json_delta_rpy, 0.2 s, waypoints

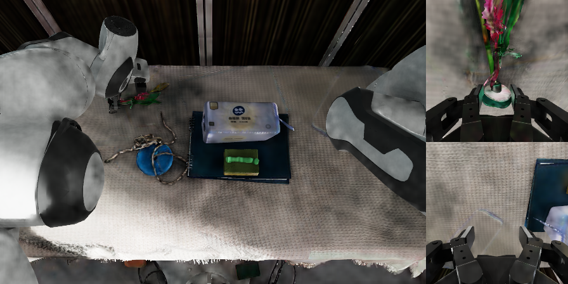R 538 -298 197, 17 1 -99, -7 100 0, 63. L 627 356 23, -10 33 -94, -95 -31 0, 38. Camera 201 4 851, 37 3 -93, 9 -100 1

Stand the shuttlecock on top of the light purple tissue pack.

{"left": {"position": {"x": -0.1, "y": -0.1, "z": 3.0}, "rotation": {"roll": 0.0, "pitch": 0.1, "yaw": 0.0}, "grip": 0.44}}
